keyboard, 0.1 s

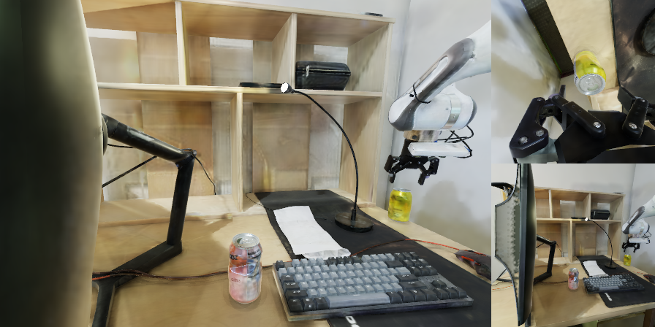R 578 192 727, 5 97 25, -97 -1 22, 88. Camera 339, 0 16 99, 100 0 0

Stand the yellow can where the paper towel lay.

-
